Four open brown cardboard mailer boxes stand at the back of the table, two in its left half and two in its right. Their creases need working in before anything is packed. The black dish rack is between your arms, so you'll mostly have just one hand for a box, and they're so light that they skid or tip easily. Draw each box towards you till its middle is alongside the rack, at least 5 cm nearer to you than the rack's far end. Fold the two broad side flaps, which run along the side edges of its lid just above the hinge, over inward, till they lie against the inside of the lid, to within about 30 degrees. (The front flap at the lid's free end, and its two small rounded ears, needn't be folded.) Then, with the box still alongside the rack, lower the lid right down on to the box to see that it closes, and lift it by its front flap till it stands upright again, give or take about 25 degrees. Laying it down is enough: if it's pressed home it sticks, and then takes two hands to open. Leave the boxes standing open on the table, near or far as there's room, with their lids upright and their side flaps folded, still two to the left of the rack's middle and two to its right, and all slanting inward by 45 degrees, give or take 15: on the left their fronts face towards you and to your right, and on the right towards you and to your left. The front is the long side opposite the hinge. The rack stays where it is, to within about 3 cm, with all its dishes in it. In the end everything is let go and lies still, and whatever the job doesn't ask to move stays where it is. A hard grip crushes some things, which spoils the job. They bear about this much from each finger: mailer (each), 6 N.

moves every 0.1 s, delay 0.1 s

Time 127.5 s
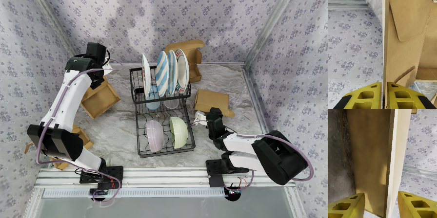C560 R568693362519539590506408539032 L413639375447570548550571451002

R499497501
hold
hold
hold
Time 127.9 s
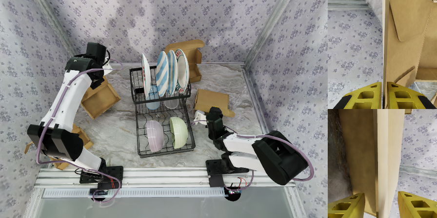C560 R567692362519538591508407537032 L413639375447570548550571451002

R500494501500500499495 L500503502501500500500
R500488502500500499495 L501507504503500499500
R500483504500500499495 L501513504
R500481505499500498495 L502518504
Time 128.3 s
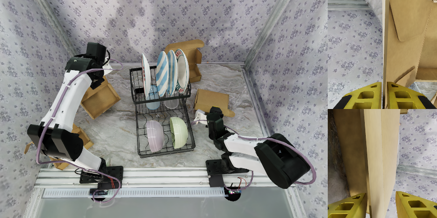C560 R567689362519536592509407534027 L413640375447570547550571451002

R501483507498500497495 L498517508502501498500
R502484507497500497495 L493511513503501497500
R503486508496499497495 L487509519504501496500
R504485509496499497495 L482514523502501495500
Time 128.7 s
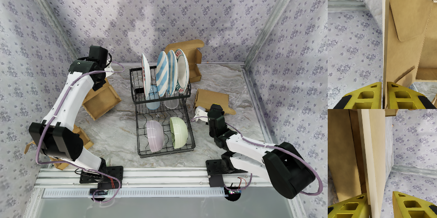C560 R567683364519534592510406533019 L412643377447570548550571451002

R503485510495498497495 L479520527501501496500
R501485511494497497495 L480524529501502496500
R500484513493497498495 L482525528502503497500
R500484513492497499495 L482526526502503497500
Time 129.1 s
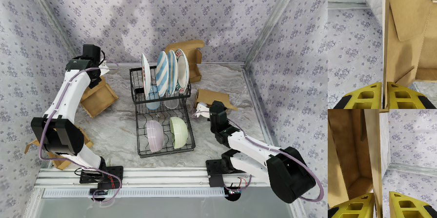C560 R569679367521535591510406533013 L405647382447571546552570451002

R501483515491496500495 L485529521500503496500
R501485515490496500495 L486531518498503496500
R502484518488495500495 L489529514498502496500
R501483521486495500500 L490526511497502496500
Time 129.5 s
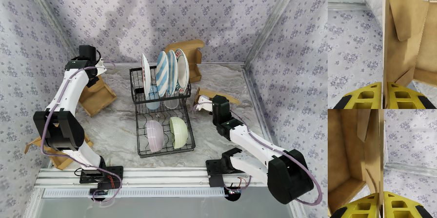C560 R570670372522539590512408537002 L399654388448572546552569450002

R501477519483495501500 L491522509498502496500
R499472515481494503500 L491518509498502496500
R497466504481494503500 L491514509499502497500
R496466495481495503509 L491511509
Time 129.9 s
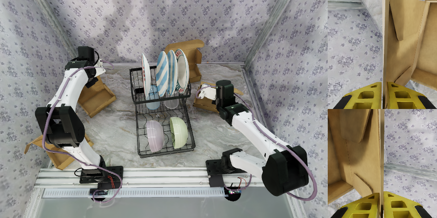C560 R571659379521546586514411544002 L397658389449574544553567448002

R495469486481495502500 L493506509
R497470483482496502500 L495503508502501498500
R498471481482497502500 L496501507502501498500
R499471479482498503500 L497501507502501498500
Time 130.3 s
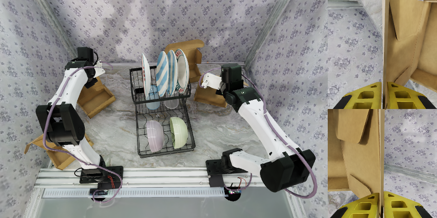C560 R570640378517555582514416553002 L396660390449575542553566447002

R505482472484501503500 L497501507502501498500
R511493464486504503500 L497501506502501498500
R519507455487507502500 L497500506503501498500
R524507449490509502500 L499499505503501498500
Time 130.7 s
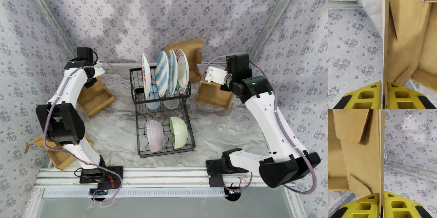C560 R571635371519563575517423561002 L395660391450575543553565446002

R528503446494511502500 L500499504
R531505445494512502500 L501500502
R532513447493513501500
R531516448491513500500
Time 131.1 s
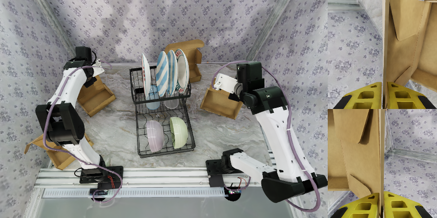C560 R580632357524563574526423558002 L395660392451575545554566448002

R530517449491513500500
R529514448492513500500 L500501498
R529514448492513500500 L500502498
R528514447492512500500 L500501498
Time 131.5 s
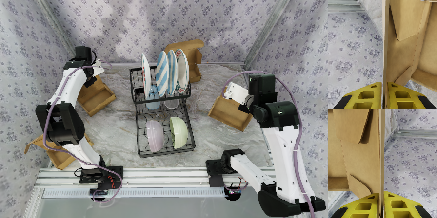C560 R588633345532564570533423555002 L395659392452575545554566448002

R526515448491511501500 L500501498
R522516450490508501500 L500501498
R516515452491505502500 L500501498
R512517457491501504500 L500501498
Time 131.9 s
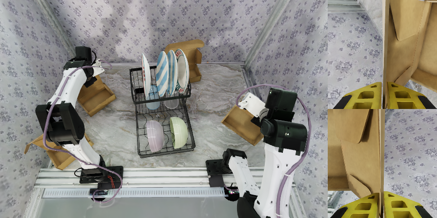C560 R603633325551564558546423544002 L395659392452575545554566448002

R498514476493493504500 L500501498
R484510499496482504500 L500501498
R473506521500472504500 L500501498
R478505516501480504500
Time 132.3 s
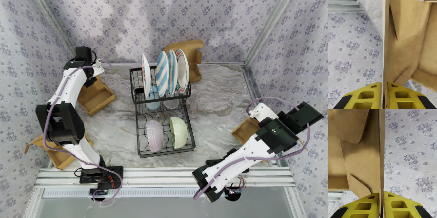C560 R607636317554568550549426547002 L395660392452575545554566448002

R483504510500487504500
R486505506500491504500
R489504504500494504500
R493502503501496503500
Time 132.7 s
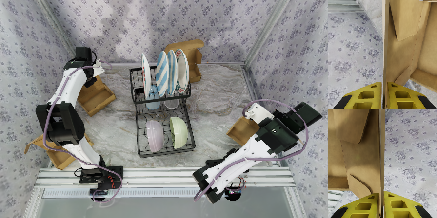C560 R604637319548569555546428552002 L395660392452575545554566447002

R496501502
hold
hold
hold
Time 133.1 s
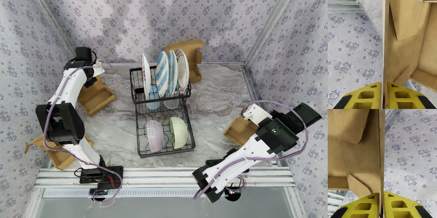C560 R602637320545569557545428553002 L395660392452575545554566447002

R502499499
R501499499
hold
hold
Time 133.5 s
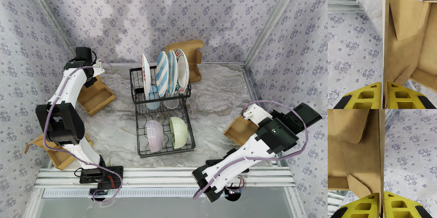C560 R602637319545569556545428552002 L395660392452575545554566447002

R499505501502499500500 L500499499500499501540
R498511502503498501500 L500499499500499501540
R503517497501499499500 L499499499500499500527
R508519494498500496500 L500499499500499501505
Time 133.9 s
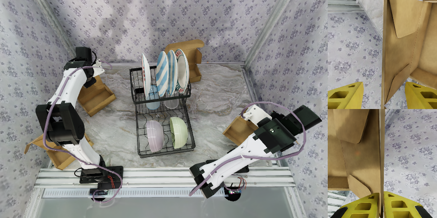C560 R602639319546569556547428550002 L395660392452575545554566448041

R516514500497500494500
R521509508496499492500
R525505518498498493500 L504495492497500501500
R529505520500503495500 L508491485496500500500
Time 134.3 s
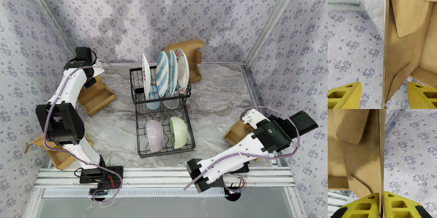C560 R604645319545570555545429554002 L395660392451575545554566448044

R533509522502506498500 L511485482496500500500
R535512524502506499500 L514478482
R533516524502505499500 L517472483498501501500
R529519523501504499500 L518469483
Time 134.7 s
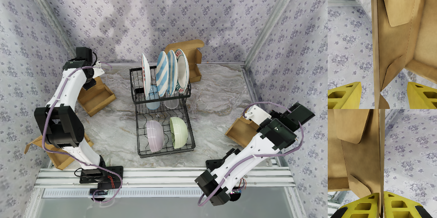C560 R610649326544570556545429554002 L397658387450577541554564446044

R524520520500504499500 L519463488502501500500
R521520517499503500500 L520460491504501499500
R518517513499503500500 L514469495504500499500
R516514511499503500500 L509481496
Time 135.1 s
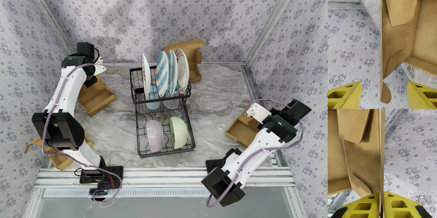C560 R615655331542572555547431555002 L402648384451575544554566447044

R514510510499503499500 L504492496
R513508509499503499500 L503495497
R512507509 L504494499
R512506508499503499500 L504494500
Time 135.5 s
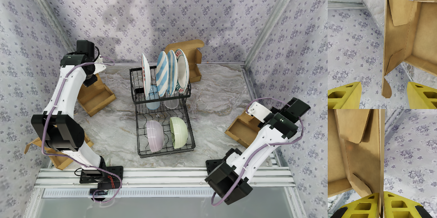C560 R617658334541574553549433556002 L403646383451575544555566448044

R510505506 L503494501
R508503504 L502495501
R507501503 L501498501
R506501502
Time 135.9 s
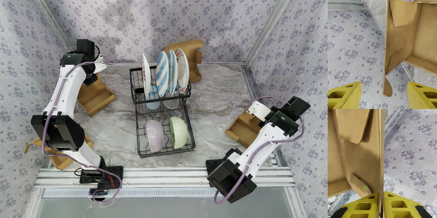C560 R618660335540575553550434556002 L404645383451575544554566448044

R506501502
R506501503
R505501502
R504502501
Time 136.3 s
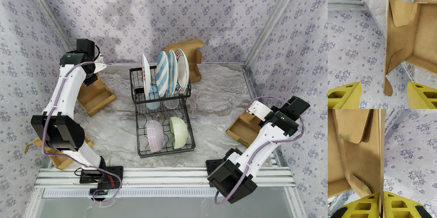C560 R619659336542574553549433556002 L404644383451575544554566448044

R503501500
hold
hold
hold
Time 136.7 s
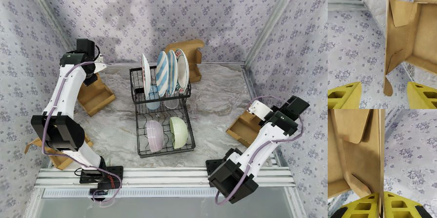C560 R620660336543574552549433555002 L404644383451575544554566448044

hold
hold
R499500500500499501540
R499500500500499500540
R499501500500499500526
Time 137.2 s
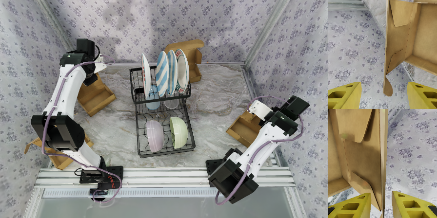C560 R620660336543574552549433555041 L404644383451575544554566448044

R500501499499500500505
hold
hold
hold
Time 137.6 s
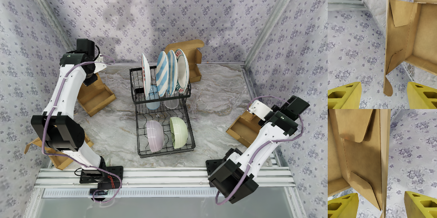C560 R620660336543574552549433555046 L404644383451575544554566448044

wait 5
R491497492498499503500
R483493485497499505500
R478486481497499506500
R478478480499499505500
R477470479501501505500
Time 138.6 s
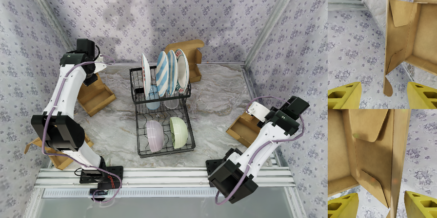C560 R617659333540578549551437558046 L404645383451575544554566448044

R474468479501503508500
R477463481502508510500
R482460481502513511500
R480468506507521516500
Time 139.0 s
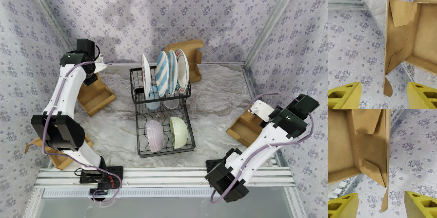C560 R613645327541577548555437554046 L404645383451575544554566448044

R478481531510527521500
R465496555513529530500
R462499563515535536500
R463497564516540538500
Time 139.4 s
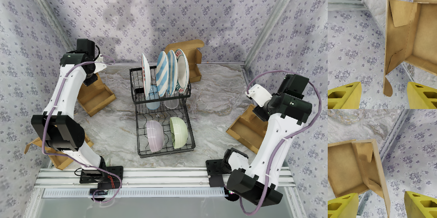C560 R601642343527583549576451543046 L404645383451575544554566448044

R462494567517542539500
R464493568517542538500
R465492569518541537500
R466498567515542533500
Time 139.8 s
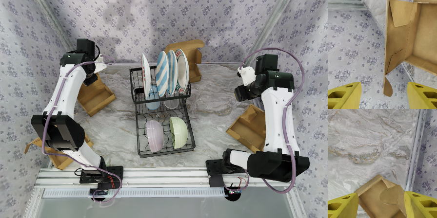C560 R590646360515588546596476515046 L404645383451575544554566448044

R465504566511541531500
R463510565507541530500
R465514563505542528500
R465517561503542527500
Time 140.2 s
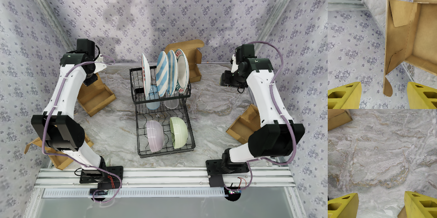C560 R576653381506590544597505475046 L404645383451575544554566448044

R465519560502542527500
R466520559501542526500
R466521559500541526500
R465521555501539525500
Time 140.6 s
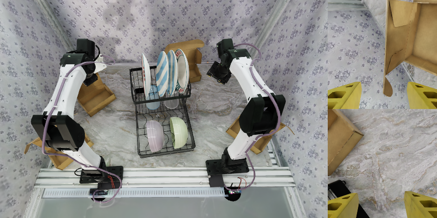C560 R567662396503592539581521445046 L404645383451575544554566448044

R464521551501537524500
R464520540501531521500
R465518533501526519500
R466518526501522517500
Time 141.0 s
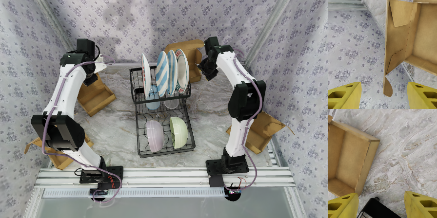C560 R557672410498593537554532422046 L404645383451575544554566448044

R466519524501521516500
R466521522500520514500
R467523521498519514500
R476515516499514511500
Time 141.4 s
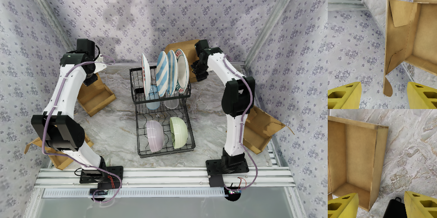C560 R547679415495593536535536413046 L404645383451575544554566448045

R486506510500510508500
R494499506501506505500
R496496505501504504500
R496496505501502503500
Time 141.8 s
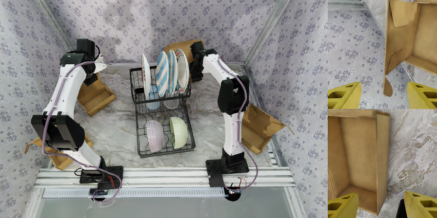C560 R544683417493593535525536410046 L404645383451575544554566448045

R496497504500502503500
R496497503
R498501501
R499505498
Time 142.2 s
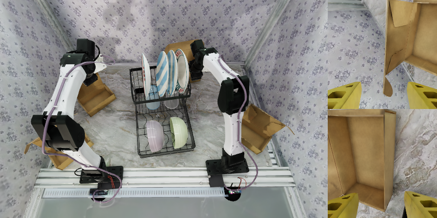C560 R542681419491592538522539411046 L404645383451575544554566448045

R500506497
R501504497
R501501498
R501500498
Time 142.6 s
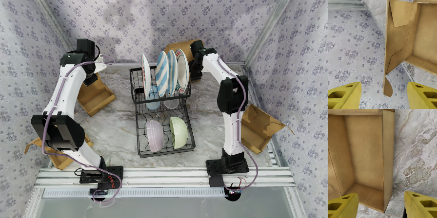C560 R542682419491593537522538410046 L404645383451575544554566448045

R501500498
R501500498
hold
hold
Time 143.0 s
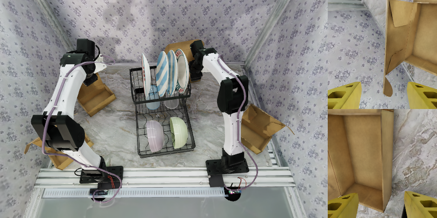C560 R542682418491593536522537410046 L404645383451575544554566448045

hold
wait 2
R501507498496499499500
R502515496491499498500
R501520501490499497500
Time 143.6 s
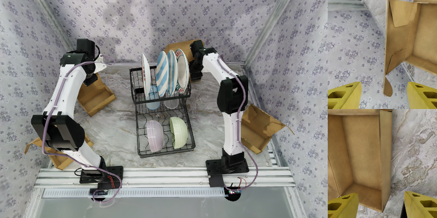C560 R542682418491593535522536409046 L404645383451575544554566448045

R501523503490499497500
R501522505493499498500
R501520507497499499500
R501519507
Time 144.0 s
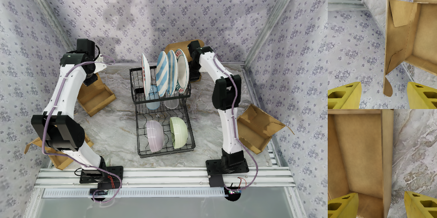C560 R541689422493596529523530407046 L404645383451575544554566448045

R500519509
R500520510
R500520511
R500521510
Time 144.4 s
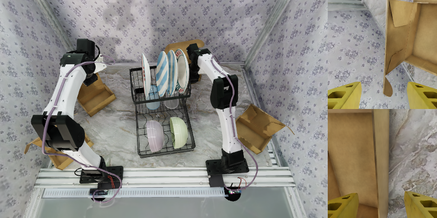C560 R541696422494597525523526406046 L404645383451575544554566448045

R500522509502499500500
R500518506501499500478
R502517503500499500478
R503514501499499500488
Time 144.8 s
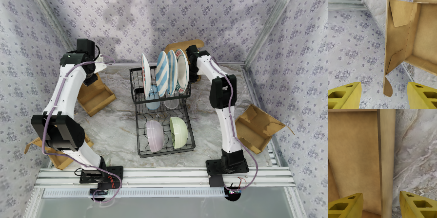C560 R541698424494596527523527407025 L404645383451575544554566448045

R502511501
R502510501
R502510501
R502509500
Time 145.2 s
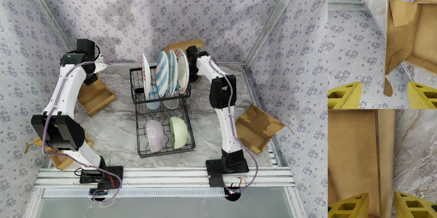C560 R541699424493596527523527407024 L404645383451575544554566448045

R501507500
R501504500
hold
hold
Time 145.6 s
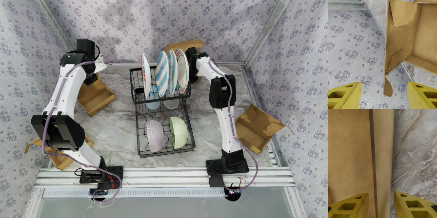C560 R540701424493596526524527407024 L404645383451575544554566448045

hold
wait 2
R501500499500500500495
R501500499500500500495
R501499500500500500495
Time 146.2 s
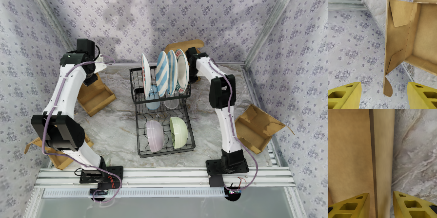C560 R540702424493596526524527407021 L404645383451575544554566448045

R500496501501500500495
R500495502501500500495
R500496502501500500495
R500496502501500500495
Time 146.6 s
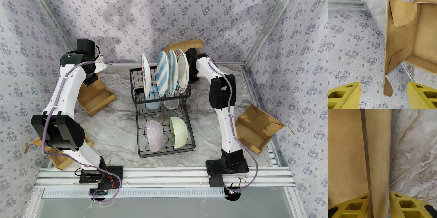C560 R541702424493597525525526407014 L404645383451575544554566448045

R500496502501500500495
R501496501501500500495
R500496500501500500495
R500496500501501500495
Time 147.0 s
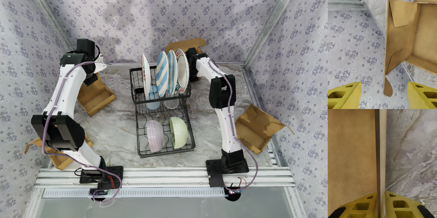C560 R540702424493596526525527407003 L404645383451575544554566448045

R500497500
R500497501
R500497501
R503492498500501500509
R505487495498501499500
R506480502502501500500
R506472511506501501500
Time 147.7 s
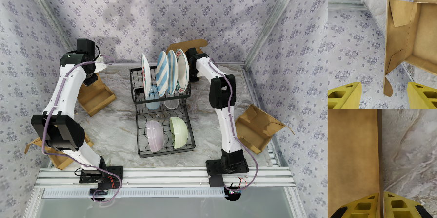C560 R541702424493597525525526407003 L404645383451575544554566448045

R519468516513503503500
R531463519520505504500
R544465512522506504500
R549462512525506504500
